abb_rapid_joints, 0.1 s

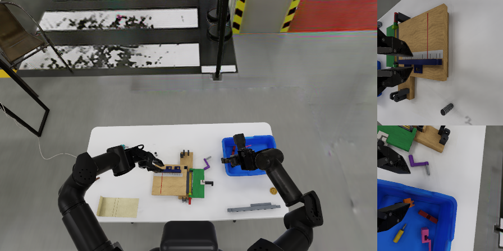R joints -51 -49 46 -88 -94 64 -25, 526 -222 118, 36 26 -89, 29 -94 -16, 61. L joints 72 143 34 -83 -116 4 35, 478 157 102, -1 -50 -87, 100 -2 0, 22. Camera 55 -30 1339, 49 2 -87, 1 -100 -2
T_ROB_R: MoveAbsJ [-51.1,-49.0,45.5,-87.9,-93.9,64.3,-24.9], vmax, fine, tool0;
T_ROB_R: g_MoveTo 61.3;
T_ROB_L: MoveAbsJ [71.7,143.0,34.4,-83.0,-116.1,4.3,34.7], vmax, fine, tool0;
T_ROB_L: g_MoveTo 21.5;

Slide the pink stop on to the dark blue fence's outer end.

T_ROB_R: MoveAbsJ [-51.6,-52.5,47.6,-85.6,-82.4,60.8,-15.0], vmax, fine, tool0;
T_ROB_R: g_MoveTo 61.8;
T_ROB_L: g_MoveTo 22.1;
